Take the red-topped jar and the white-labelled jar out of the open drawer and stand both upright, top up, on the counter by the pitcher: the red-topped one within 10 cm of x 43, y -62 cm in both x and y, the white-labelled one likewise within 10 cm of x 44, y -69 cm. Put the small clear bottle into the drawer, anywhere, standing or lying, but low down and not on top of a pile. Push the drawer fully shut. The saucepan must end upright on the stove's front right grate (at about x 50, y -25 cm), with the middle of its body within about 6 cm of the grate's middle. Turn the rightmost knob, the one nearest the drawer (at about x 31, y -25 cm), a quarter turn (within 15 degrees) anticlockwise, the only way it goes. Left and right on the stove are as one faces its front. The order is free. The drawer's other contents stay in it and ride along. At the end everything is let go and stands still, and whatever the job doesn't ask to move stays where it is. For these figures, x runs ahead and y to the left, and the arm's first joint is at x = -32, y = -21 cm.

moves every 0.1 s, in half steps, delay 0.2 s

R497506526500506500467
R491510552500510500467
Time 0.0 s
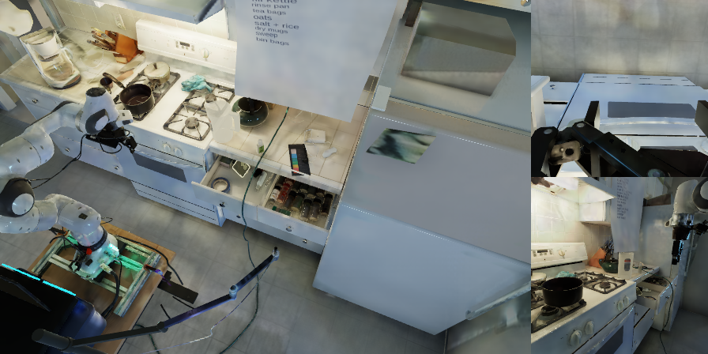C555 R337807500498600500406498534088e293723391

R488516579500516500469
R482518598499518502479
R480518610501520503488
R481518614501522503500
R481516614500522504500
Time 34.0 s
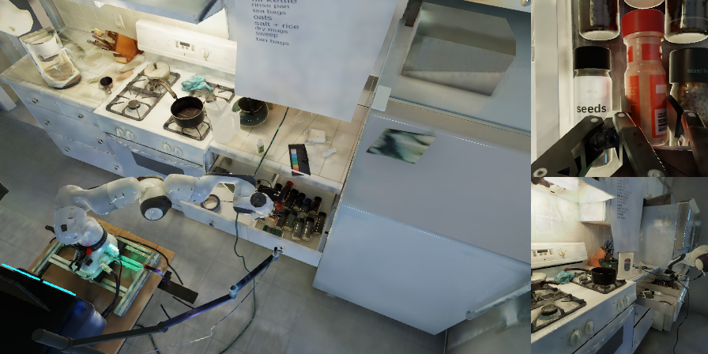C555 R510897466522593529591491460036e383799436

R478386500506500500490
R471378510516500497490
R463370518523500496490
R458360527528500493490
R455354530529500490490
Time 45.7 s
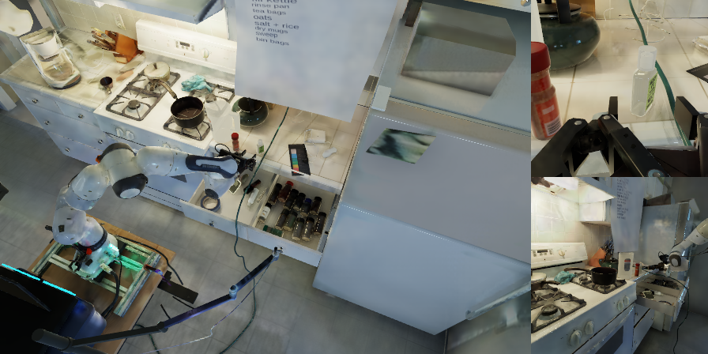C555 R481843526547525585587499452056e369754435

R534518528
R534518528
R531518525
R526518521
R522518517
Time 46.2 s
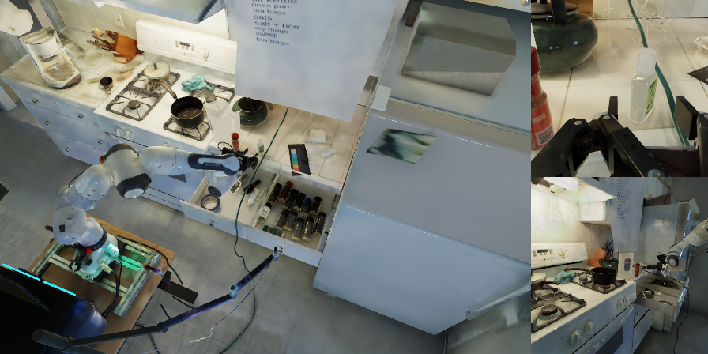C555 R484844529547525585588499452056e370758437

R518516513
R517516513
R515512512
R512508509
R507502505
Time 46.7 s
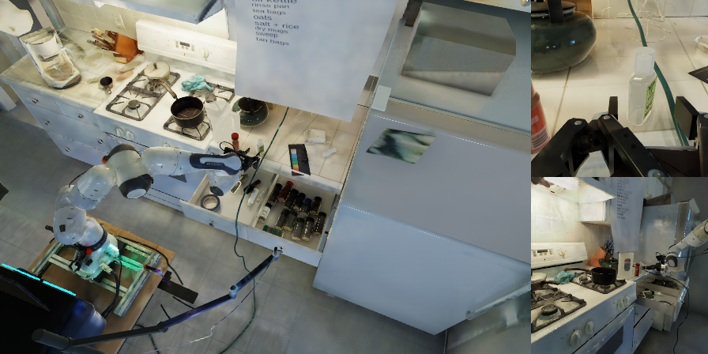C555 R486846531547525585588499452056e372760438

hold
R501496498
R499496497
R496498499
R494498498
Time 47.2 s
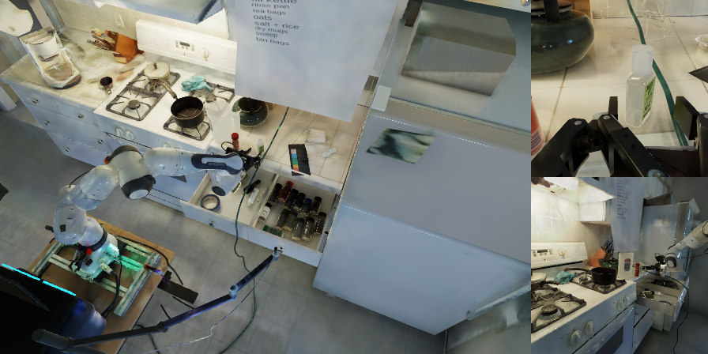C555 R488846532547524585588500452056e373762439

R494498498
R494498498
R494498498
R494498498
R494498498
R494498498
R494498498
R496498499
R496496499
R496496499
R498496499
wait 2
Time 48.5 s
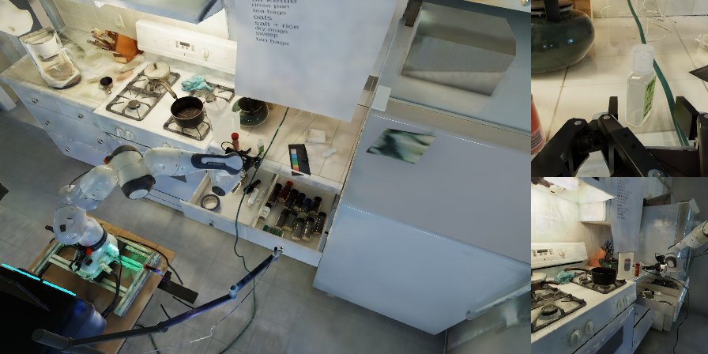C555 R487846532546525585588500452056e372762439

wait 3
R510504514
R519508530
R527512547
R538518559
R542526558
R544530553
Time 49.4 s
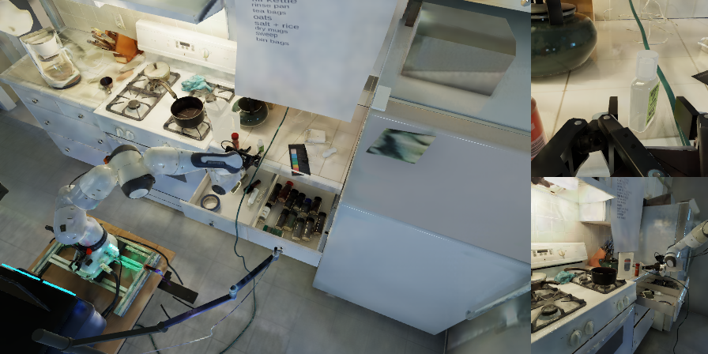C555 R487845534546524586588500453056e372763440

R544530547
R544528542
R539524532
R533520521
R527518514
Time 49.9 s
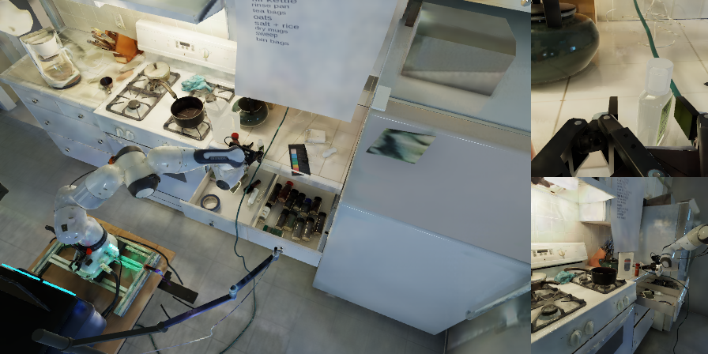C555 R491847542545524586589500454056e374770444

R524516509
R521516508498504499460
R519516507498504499460
R516512508498502499460
R514504507498502499460
